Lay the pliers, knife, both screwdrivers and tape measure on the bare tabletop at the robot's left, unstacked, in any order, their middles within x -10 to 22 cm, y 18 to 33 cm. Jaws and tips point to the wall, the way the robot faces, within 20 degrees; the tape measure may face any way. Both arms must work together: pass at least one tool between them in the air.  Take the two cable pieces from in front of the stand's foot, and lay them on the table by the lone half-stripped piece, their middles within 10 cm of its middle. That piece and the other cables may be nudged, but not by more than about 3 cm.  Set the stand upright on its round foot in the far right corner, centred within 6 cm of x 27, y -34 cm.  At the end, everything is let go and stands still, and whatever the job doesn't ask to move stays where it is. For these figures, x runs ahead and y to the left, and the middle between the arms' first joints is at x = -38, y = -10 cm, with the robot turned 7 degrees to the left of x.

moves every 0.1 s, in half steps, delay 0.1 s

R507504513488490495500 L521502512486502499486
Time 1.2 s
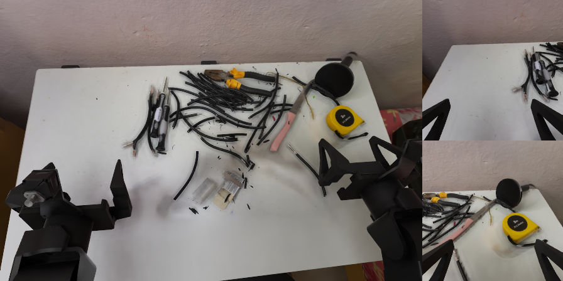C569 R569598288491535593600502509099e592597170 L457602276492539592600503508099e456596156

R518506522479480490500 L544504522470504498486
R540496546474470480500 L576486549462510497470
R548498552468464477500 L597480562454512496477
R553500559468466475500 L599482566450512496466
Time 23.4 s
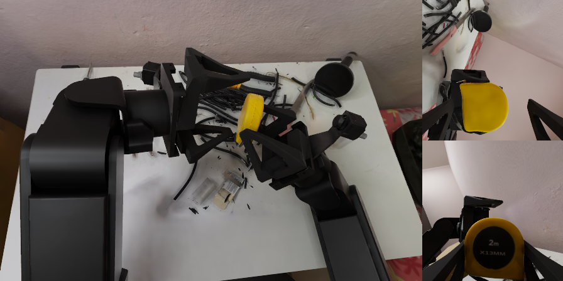C569 R516574286421455542522542588062e576596197 L516574289596519522509409541091e460587207

L523498488
L531494489
L525492490e490496503
L519490494e482494504
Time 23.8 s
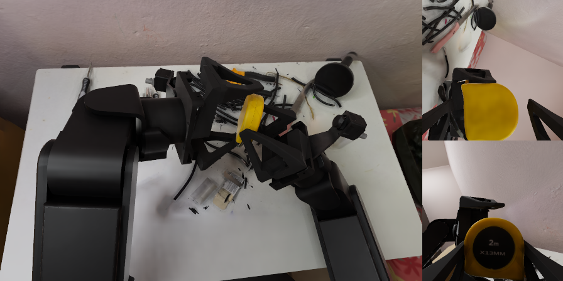C569 R516574286421455542522542588062e576596197 L520575287595520522509410542091e460587206

L500498496504502504460
L492496501504498504460
L496492502502500502460
L498490500504500500460
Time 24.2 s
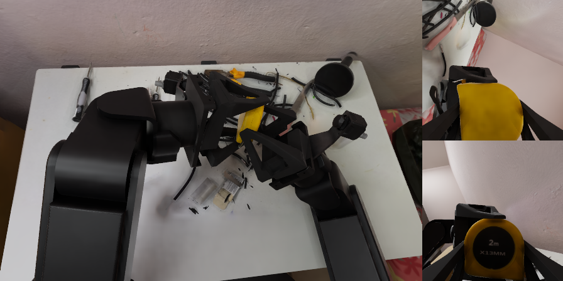C569 R516574286421454542522542588062e576596197 L522575286595521521510410542062e459587206

L498490502504500500460
L498492500502500500460
L498494502
L498494500
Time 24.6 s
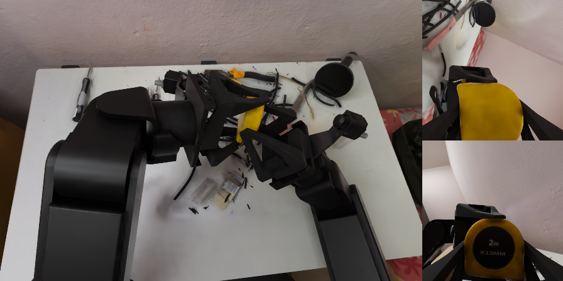C569 R516574286421454541522542588062e576595197 L522575286595521522510409541061e459587206

L498496500
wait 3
R502502500500502500519
R500502500500502500519
R498500500500500500516
L504504502
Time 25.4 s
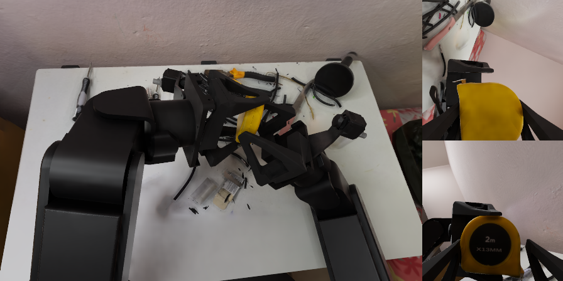C569 R516574286421455542523542588078e576595197 L521574286595521522511409540061e458587206

L504504502
L502506500
L502504500
R520500496 L483506507
R541500489 L463508511
R563512489 L436512517
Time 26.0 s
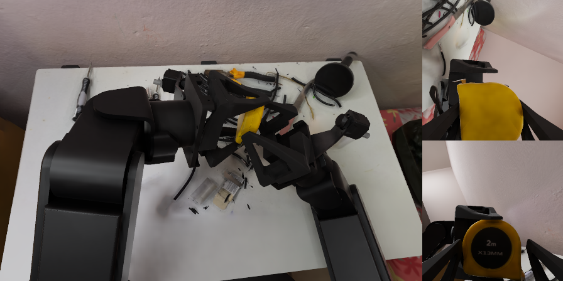C569 R518573286422453541521542588078e578595197 L521574285596520521511409540061e457587206

R577514488 L420512521
R586516505e580488505 L413514507506498519490e414474497
R593516518 L410520491513500535490e394466491
R605528537499500494500 L400528470520504554490
